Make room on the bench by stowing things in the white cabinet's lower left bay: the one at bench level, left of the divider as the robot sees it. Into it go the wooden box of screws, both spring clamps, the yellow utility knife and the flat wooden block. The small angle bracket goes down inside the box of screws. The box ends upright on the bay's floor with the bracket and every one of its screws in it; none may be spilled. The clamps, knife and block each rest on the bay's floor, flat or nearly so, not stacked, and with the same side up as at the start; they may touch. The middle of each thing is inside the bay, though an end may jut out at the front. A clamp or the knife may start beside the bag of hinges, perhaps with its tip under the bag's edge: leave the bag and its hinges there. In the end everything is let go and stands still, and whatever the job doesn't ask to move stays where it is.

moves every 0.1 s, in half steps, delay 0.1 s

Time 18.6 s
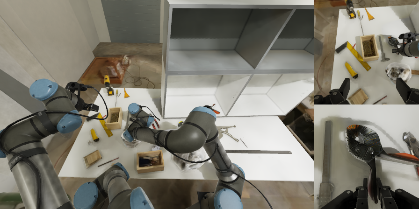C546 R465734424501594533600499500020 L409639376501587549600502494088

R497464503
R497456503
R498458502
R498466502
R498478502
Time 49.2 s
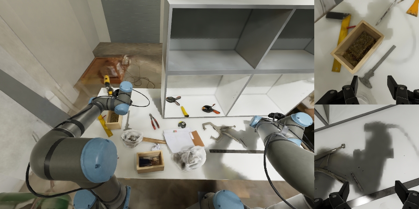C546 R696703376511594532595499470088 L433696419474594521567502574060

L296592410487448478500
L317588397489448478500
L341580392491450477500
L370572392493454479500
L393564397498458480500
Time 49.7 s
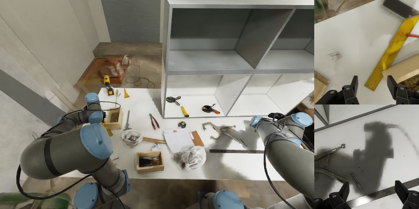C546 R696703376511594532595499470088 L390716398486599503533502594060

L415556402500462482500
L432546415500466484500
L450536431499472488500
L466526450500480490500
L481514469501488494500
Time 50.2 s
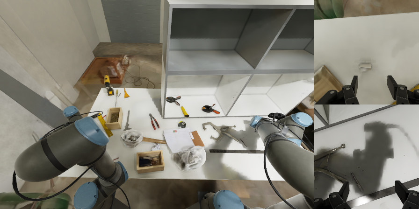C546 R696703376511594532595499470088 L373727378498600500507500600060

L493506487502494498500
hold
hold
hold
hold
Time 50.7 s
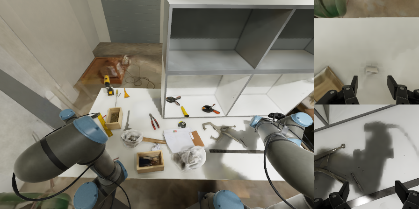C546 R696703376511594532595499470088 L372728375500600500502500600060

L500512500500510500500
L500524500500518500500
L500526500500520500500
L500526500500510498500
L500528500
L500536500
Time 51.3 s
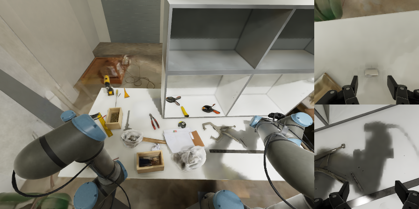C546 R696703376511594532595499470088 L372733376500600500512500599060

L500536498
L500534498
L500524498
L500516500
L500508500500500500460
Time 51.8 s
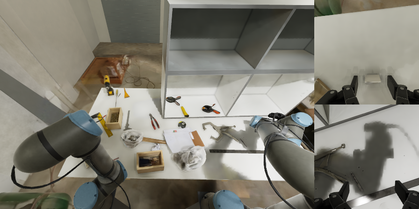C546 R696703376511594532595499470088 L372739375501600500512500599060

L500504500500500500460
L502502500500500500460
L500502500500500500460
L500502500500500500472
L500502500500500500472
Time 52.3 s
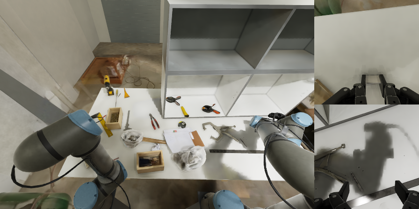C546 R696703376511594532595499470088 L371740376500600500512500599029

L502502498500500500472
hold
hold
hold
hold
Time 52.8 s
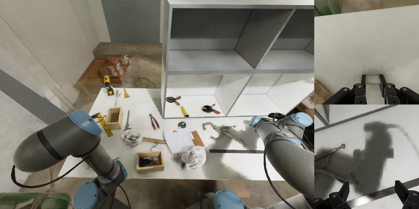C546 R696703376511594532595499470088 L371740376500600501512499599029

L502490498
L502478498
L500466500
L498464502
L498464502
L498464502
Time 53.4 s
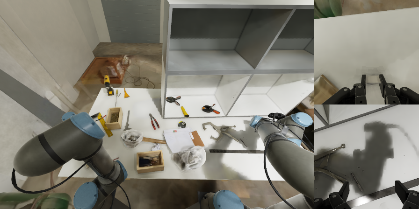C546 R696703376511594532595499470088 L372735375500600500512500599029

L498464502
L498464500
L498476500
L498488500
hold
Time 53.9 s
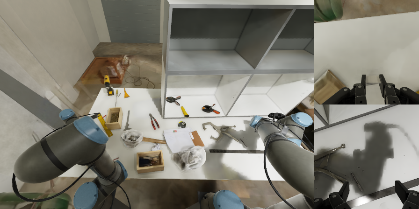C546 R696703376511594532595499470088 L372728375500600500512500599029

hold
L505488521
L526460570498504502490
L563428627499508504490
L599406660499510506490
L615408651501508506490
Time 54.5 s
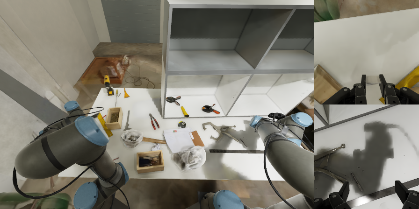C546 R696703376511594532595499470088 L378719390498600500515500599029

L593432606501506504490
L550470548
L515494511
hold
hold
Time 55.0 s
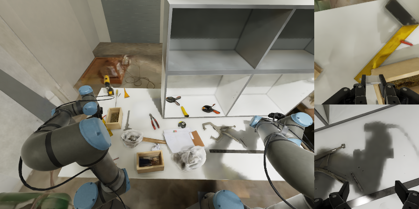C546 R696703376511594532595499470088 L392708407496600501518500598029

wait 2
L521506530
L568516596499500496490
L620528654498502492490
L623530641498502492490
L574520574
L523506520
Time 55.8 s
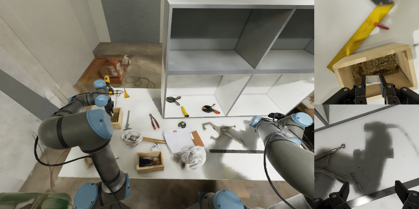C546 R696703376511594532595499470088 L410713429500600500519500598029

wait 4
L500508500
L502514498
L502526498
L500530498
L500536500
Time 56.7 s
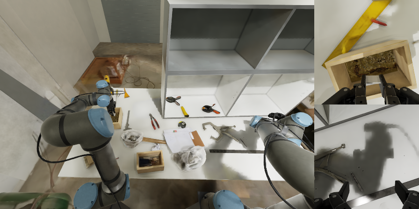C546 R696703376511594532595499470088 L412716430500600500519500598029

L500534500
L500534500
L500534500
L500534500
L500536498
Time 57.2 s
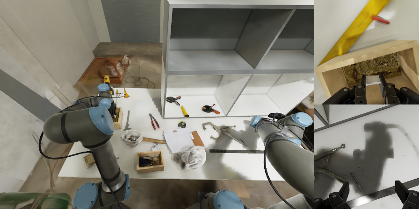C546 R696703376511594532595499470088 L412723430500600500519500598029

L500534498
L500534498
L500524500
L500516500
L500508500500500500514
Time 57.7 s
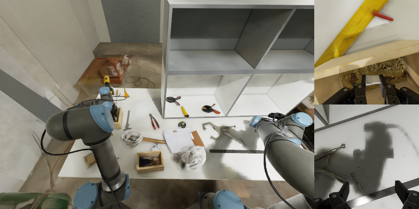C546 R696703376511594532595499470088 L412730430500600500519500598029

L500504498500500500514
L500502498500500500514
L500500500500500500510
L500500500
hold
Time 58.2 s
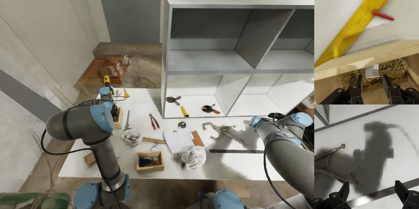C546 R696703376511594532595499470088 L412730430500600500519500598043

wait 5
L500488500
L500476500
L500464500
L500462502
L500464502
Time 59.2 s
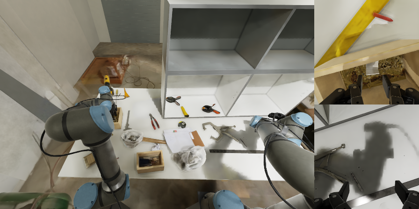C546 R696703376511594532595499470088 L412727430500600500519500598043

L500464502
L500464500
L500462500
L500464500
L500464502
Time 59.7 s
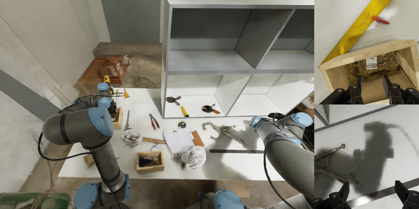C546 R696703376511594532595499470088 L412719430500600500519500598043

L500468502500500500540
L500470502500500500540
L500482502500500500540
L500490502500500500533
L500498500500500500519
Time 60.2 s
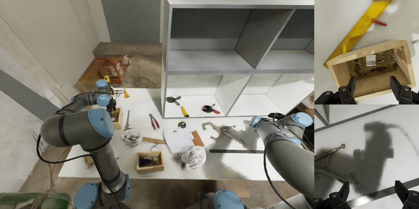C546 R696703376511594532595499470088 L412714430500600500519500598075

L500498500500500500506
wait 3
L494496493502498500500
L477492468502494500500
L454490432504488499500
L434488394504484499500
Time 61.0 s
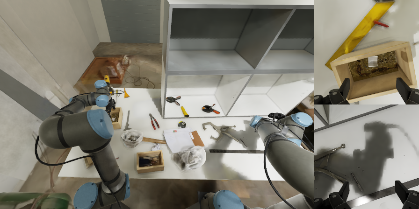C546 R696703376511594532595499470088 L409713427500600500517499599088

L427492365506480499500
L430498339508478498500
L440512323508474498500
L457524313508474500500
L474540317508472500500
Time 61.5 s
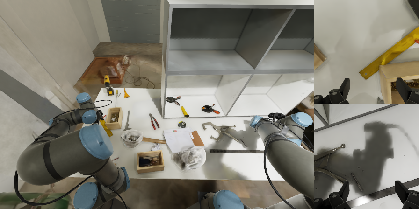C546 R696703376511594532595499470088 L395713393501600506500494600088

L495552327508474500500
L509562346508474500500
L518564369507478503500
L520562395505480503500
L520552424504486501500
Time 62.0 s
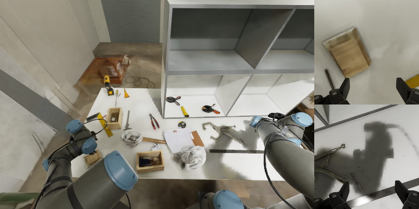C546 R696703376511594532595499470088 L395725358498599512480488597088

L515536456502490500500
L506516482
L501504496
hold
hold
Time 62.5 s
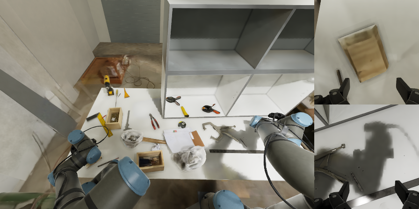C546 R696703376511594532595499470088 L397730350497599513475487596088

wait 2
L502514500
L504526501
L505530503
L503528503
L501530504
L501534504
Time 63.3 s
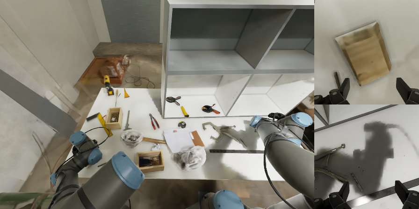C546 R696703376511594532595499470088 L397735351497599513475487596088

L501534504
L501528504
L500520502
L502512502
L502506500500500500460
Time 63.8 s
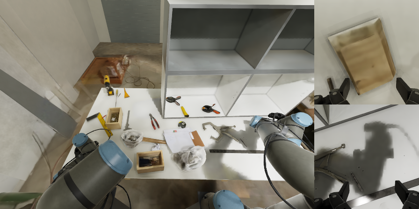C546 R696703376511594532595499470088 L397741351497599513475487596088

L502504500500500500460
L500502500500500500460
L500502500500500500460
L500502500500500500460
L500500500500500500460
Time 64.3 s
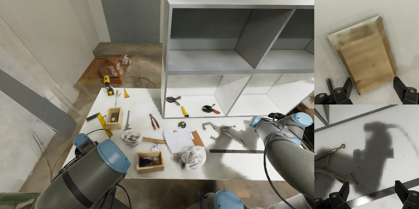C546 R696703376511594532595499470088 L397742352497599513475487596080

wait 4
L502488500
L502476500
L498466500
L498466500
L498466500
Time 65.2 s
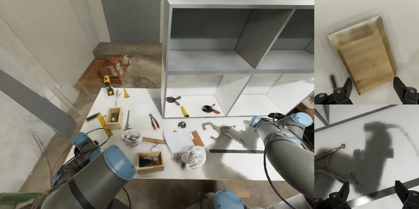C546 R696703376511594532595499470088 L398738351497599512475487596080

L498464502
L498464502
L498464502
L498476502
L498488502
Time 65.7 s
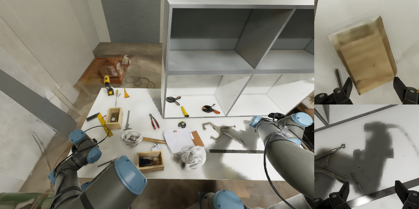C546 R696703376511594532595499470088 L398731351497599513475487596080

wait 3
L501494506500502500490
L506486519500512500490
L514474538500526500490
L527462559498544500490
L542452579498556500490
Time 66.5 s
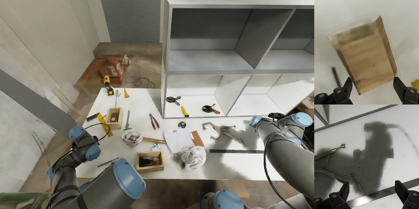C546 R696703376511594532595499470088 L399727356498599513485487598080

L560444597498568500490
L581440609498578500490
L609438621498586498490
L636440626498592498490
L666442623500598498490
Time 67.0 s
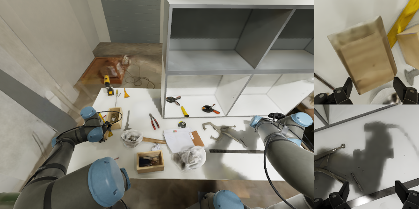C546 R696703376511594532595499470088 L416714379505599510541488591080

L695448613500602500490
L722454596498602500490
L744464575498602500490
L759472549498600498490
L767480521498596498490
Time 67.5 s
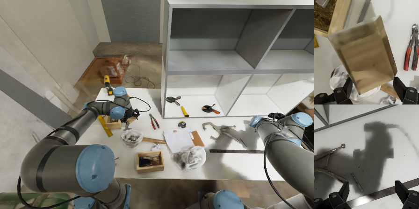C546 R696703376511594532595499470088 L463703402511599503593489535079

L763486493498590498490
L751492469498584498490
L727498450500576498490
L698502442500566498490
L661506440498554498490
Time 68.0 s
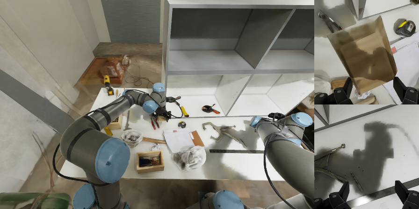C546 R696703376511594532595499470088 L519700398511599495594488469079

L620506449498540500490
L572504466498524500490
L531504485500510500490
L508502498
hold
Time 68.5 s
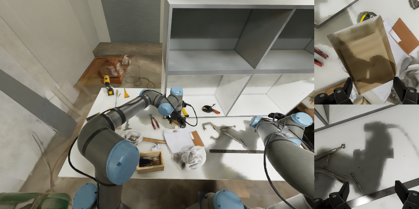C546 R696703376511594532595499470088 L540700390510599491585487448079

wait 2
L507512523502494500490
L525538587508478498490
L548576670514458497490
L554610728518442496490
L548630737519436494490
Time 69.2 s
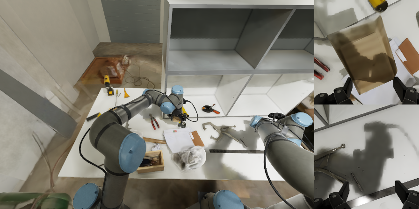C546 R696703376511594532595499470088 L546709408512599499592488462079

L531626704517442494490
L516592638511460495490
L506544564505482497490
L500512516
hold
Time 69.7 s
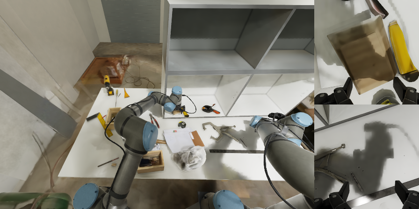C546 R696703376511594532595499470088 L552729442514598512599487492079

L498496502
L498496502
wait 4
L500508500
L500516500
L500522500
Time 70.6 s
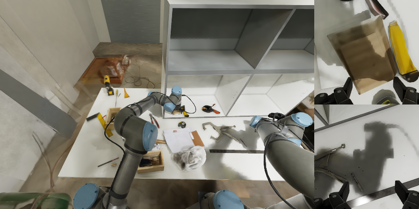C546 R696703376511594532595499470088 L552729442514598513599487492079

L500528498
L500528498
L500526498
L500522498
L499520496
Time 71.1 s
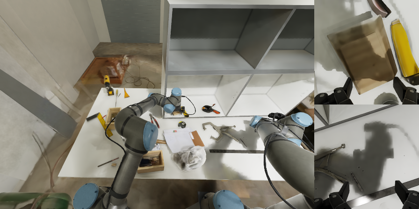C546 R696703376511594532595499470088 L552733442515598513599486492079

L499518496
L500518498
L500514498498500500514
L500512498498500500509
L500508498498500500509
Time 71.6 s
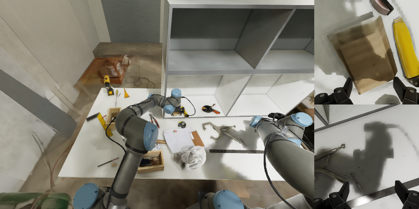C546 R696703376511594532595499470088 L552735442515598513599486492080

L500506498500500502508
L500508498
L500506498
L502504498
hold
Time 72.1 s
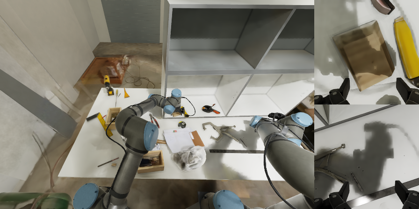C546 R696703376511594532595499470088 L551735442514598513599487492088

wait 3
L498488500
L498476500
L500468500
L501470504
L501482504
L500490502
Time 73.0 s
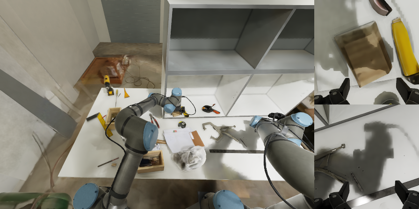C546 R696703376511594532595499470088 L551732442514598512599487492088

L500492502
L500492502
L500492502
L500494502
L500496502
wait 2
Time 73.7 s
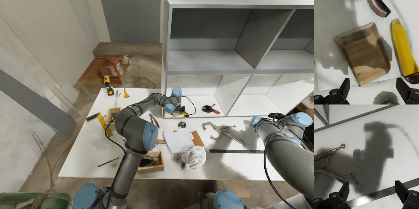C546 R696703376511594532595499470088 L552731442514598513599487492088

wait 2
L497484478500504500500
L491446424501518506500
L479402349501536512500
L464378289502548516500
L445382268502552516500
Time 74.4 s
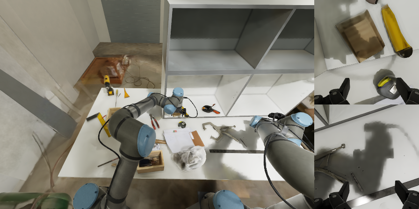C546 R696703376511594532595499470088 L549720425511599512597492479088

L439408288503546514500
L449444352502532510500
L474478430501514506500
L494496481
L502504498
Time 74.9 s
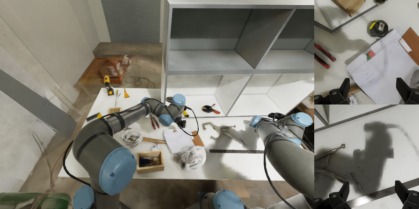C546 R696703376511594532595499470088 L539704391506599511589500454088

L502504500
L500504500
L500504500
L500504498
L500504500
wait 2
L492502508502500498500
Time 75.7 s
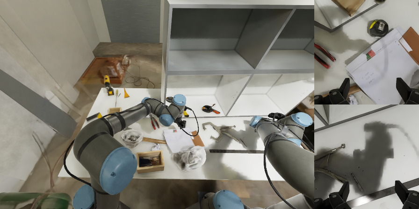C546 R696703376511594532595499470088 L539705391505599511589500454088

L468506532503496495500
L429510567506490490500
L389512598509484486500
L348516620513480483500
L313518625518476482500
